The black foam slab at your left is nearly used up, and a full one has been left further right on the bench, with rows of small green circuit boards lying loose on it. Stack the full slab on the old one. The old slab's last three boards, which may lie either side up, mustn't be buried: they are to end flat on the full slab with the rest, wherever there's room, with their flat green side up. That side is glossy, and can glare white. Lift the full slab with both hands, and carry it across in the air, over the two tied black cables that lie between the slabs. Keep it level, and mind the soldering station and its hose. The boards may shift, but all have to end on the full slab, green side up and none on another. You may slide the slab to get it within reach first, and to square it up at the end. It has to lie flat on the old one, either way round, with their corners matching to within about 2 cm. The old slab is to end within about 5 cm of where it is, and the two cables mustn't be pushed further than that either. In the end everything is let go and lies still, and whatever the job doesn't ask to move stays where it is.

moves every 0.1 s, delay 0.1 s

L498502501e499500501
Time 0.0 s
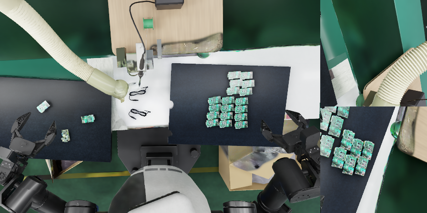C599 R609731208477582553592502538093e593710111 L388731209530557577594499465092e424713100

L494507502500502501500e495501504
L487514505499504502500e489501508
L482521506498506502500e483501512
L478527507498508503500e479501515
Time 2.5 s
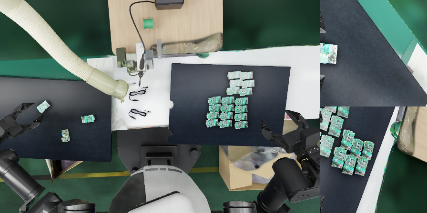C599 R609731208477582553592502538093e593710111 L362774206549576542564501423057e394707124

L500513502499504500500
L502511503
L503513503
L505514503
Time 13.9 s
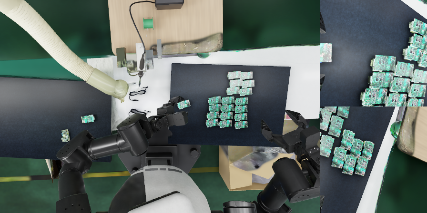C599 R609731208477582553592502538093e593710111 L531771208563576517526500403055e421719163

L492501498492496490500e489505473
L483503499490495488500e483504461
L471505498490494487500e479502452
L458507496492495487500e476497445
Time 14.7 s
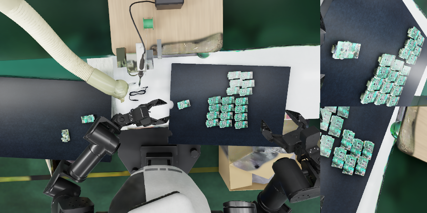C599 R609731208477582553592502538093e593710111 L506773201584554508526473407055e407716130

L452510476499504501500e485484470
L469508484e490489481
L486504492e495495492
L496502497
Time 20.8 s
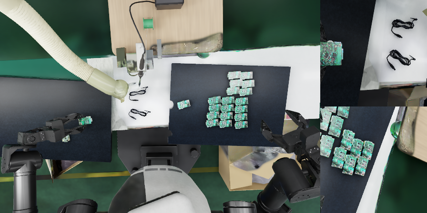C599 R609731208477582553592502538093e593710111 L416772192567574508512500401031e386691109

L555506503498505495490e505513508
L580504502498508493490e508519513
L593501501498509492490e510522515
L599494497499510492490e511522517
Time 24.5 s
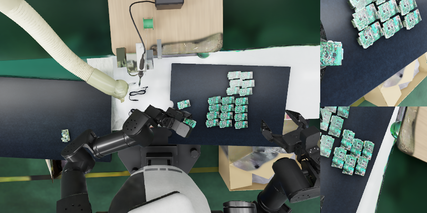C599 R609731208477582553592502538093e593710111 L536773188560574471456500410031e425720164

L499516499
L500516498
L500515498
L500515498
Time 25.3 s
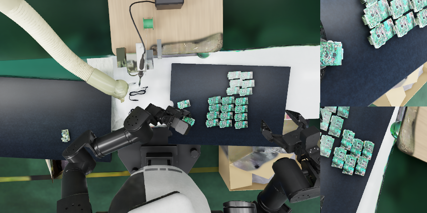C599 R609731208477582553592502538093e593710111 L536782188560575471456500410031e425720163

L500502499500500500526
L500501498500500500523
L500501499500500500509
hold
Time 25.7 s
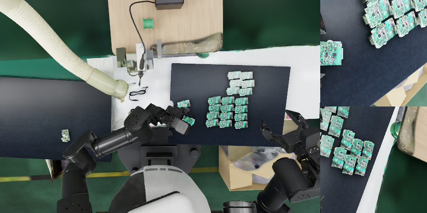C599 R609731208477582553592502538093e593710111 L536783188560574471456500410054e425720163

hold
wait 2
L500494500
L500488500
L500483500
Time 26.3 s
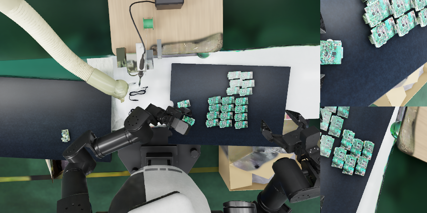C599 R609731208477582553592502538093e593710111 L536782187560575470456500410055e425720163

L500483502
L500483503
L501483503
L500483502
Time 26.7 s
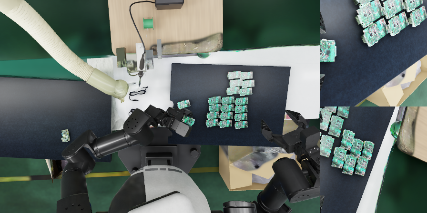C599 R609731208477582553592502538093e593710111 L536776187560575470456500410055e425720163

L500484502
L500490502
L500495503
L500498502
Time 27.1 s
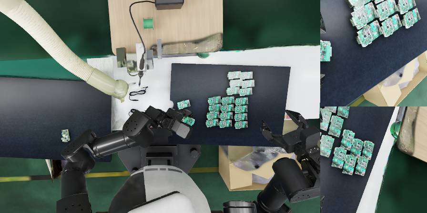C599 R609731208477582553592502538093e593710111 L536772187560574470456500410055e424720164

L500498502
L500498502
L500498502
hold
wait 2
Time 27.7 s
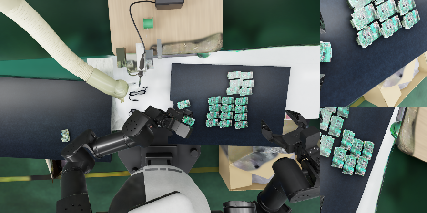C599 R609731208477582553592502538093e593710111 L536772187560574471456500410055e424720163

hold
L500499500499499499500e499501497
L499498500496495497500e496502490
L496496499493490495500e492504480
L491495500490486494500e488505470
L484494502487482493500e485505461
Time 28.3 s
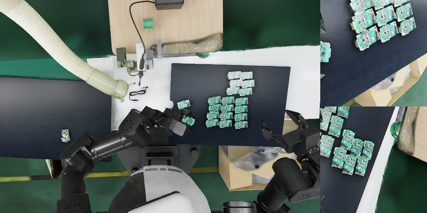C599 R609731208477582553592502538093e593710111 L535770188566569472464496407055e422721158

L476496505486478492500e482502453
L466500507486475494500e478498447
L455505506486474496500e477493444
L446507505487473498500e475488443
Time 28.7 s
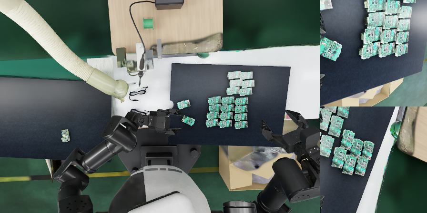C599 R609731208477582553592502538093e593710111 L525768189580557482493480402055e415721141

L437511502487474500500e475482443
L433511497489476502500e475477446
L431511494490478505500e476472451
L433509490491481507500e478470457
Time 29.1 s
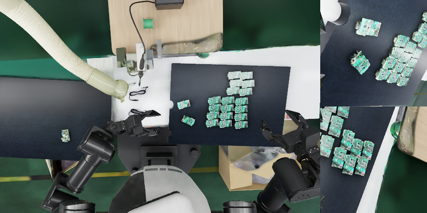C599 R609731208477582553592502538093e593710111 L501772189583556502526464411055e406714119

L438506489493484507500e480469463
L446504488495487507500e483470469
L455503488496490506500e486474476
L467501490497493505500e490480484
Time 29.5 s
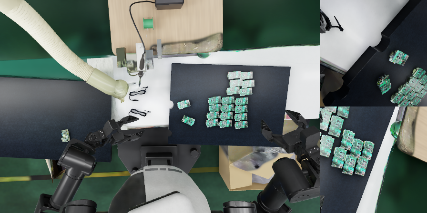C599 R609731208477582553592502538093e593710111 L478774185576563513548459422055e399703106

L480500494498496503500e494488491
L492500497e497495497
L498501499
hold
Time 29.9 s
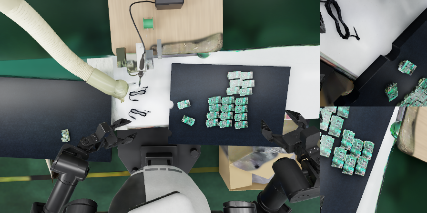C599 R609731208477582553592502538093e593710111 L472774183573566516553459425055e396698102

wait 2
L495501502500498501500e500499498
L483502508500492502500e504496491
L464503514500484504500e509492480
L443505515499476507500e514486470
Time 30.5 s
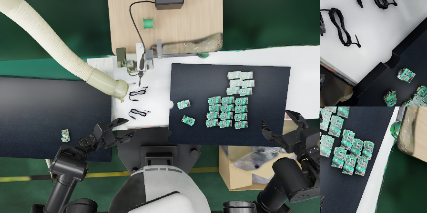C599 R609731208477582553592502538093e593710111 L467774185571568521559460430055e397696099

L422506509498471511500e517480464
L404506498498469515500e520474461
L390503485497468517500e522468460
L385497470495469519500e522465463
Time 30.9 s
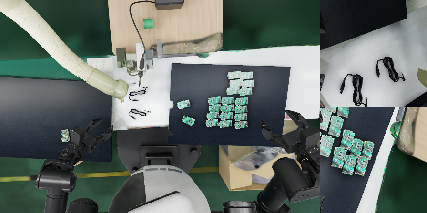C599 R609731208477582553592502538093e593710111 L435776188545578544587471461055e404688086

L388490460494472520500e521464468
L403484456495477518500e519466474
L424483461496483515500e516472481
L453487474497490510500e510482489
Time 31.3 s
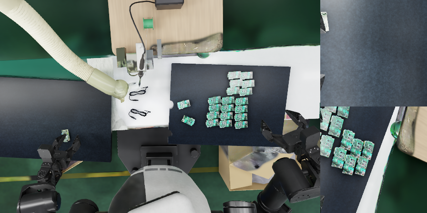C599 R609731208477582553592502538093e593710111 L394773173507588547600494497055e412676074

L481494489498496504500e504493496
L496498497
hold
hold
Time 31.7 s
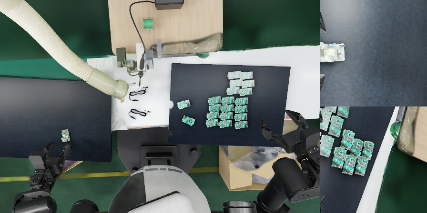C599 R609731208477582553592502538093e593710111 L386771168499589545600500503055e414672072

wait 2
L500506501500498500500
L500512503500496500500
L501516503500495500500
L501516503500495500500e497507504
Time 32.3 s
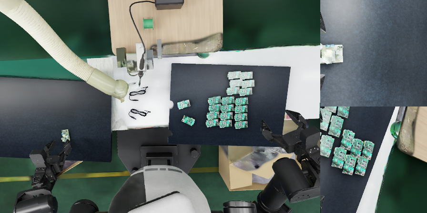C599 R609731208477582553592502538093e593710111 L385773169497589546600501506055e414675073

L500516502500495499500e495505504
L500511500
L500511501
L500513503
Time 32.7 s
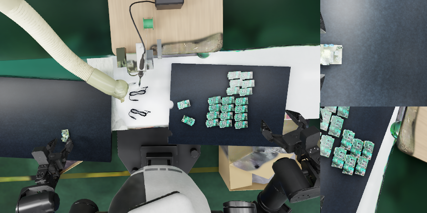C599 R609731208477582553592502538093e593710111 L385778170495589545599500512055e413678075

L501516503
L501516503e491503506
L501512502e490500505
L501507499499500500460
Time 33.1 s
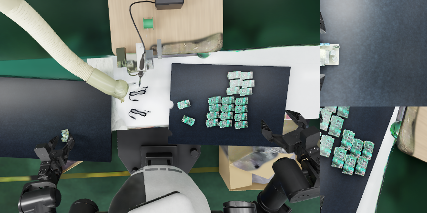C599 R609731208477582553592502538093e593710111 L385783172495589546599500512055e411680076

L501503498499500500460
L501502498500500500460
L500501499500500500471
L500502498500500500471
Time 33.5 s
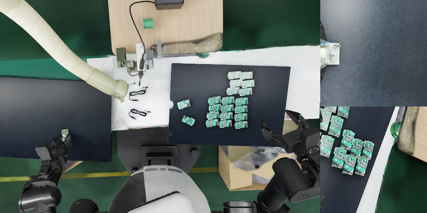C599 R609731208477582553592502538093e593710111 L385784172494589546599500512030e410680077

L500502498499500500471
L500495498
L500489499
L499484501
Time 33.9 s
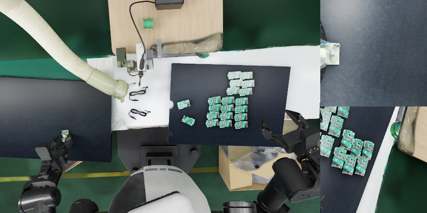C599 R609731208477582553592502538093e593710111 L386783171495589545599500512030e410679077

L499483502
L498483501
L498483501e496487497
L498483501e496487497
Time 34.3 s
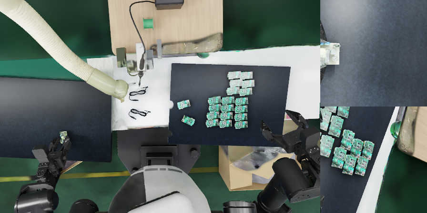C599 R609731208477582553592502538093e593710111 L386777171495589545599500512030e410676075

L498484502
L498490502
L498496501
L499499500
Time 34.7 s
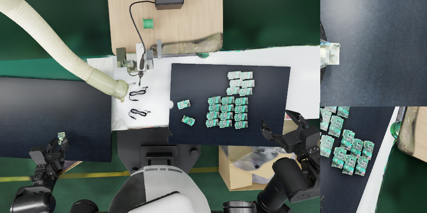C599 R609731208477582553592502538093e593710111 L385773171495589545599500512030e409673075

hold
L500499501
L500499501
hold
L532502516504502490490e499508504
L601499544510508469490e496526513
L652484561513513454490e493541523
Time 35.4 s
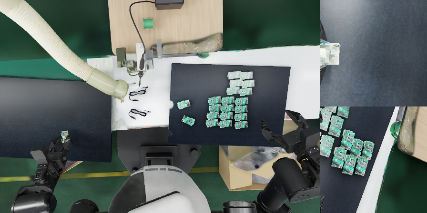C599 R609731208477582553592502538093e593710111 L396773176506587549599488509030e409675076

L598484539508509471490e495528517
L558483523506507483490e497517512
L529491510503503491490e499508506
L514496504501501496490
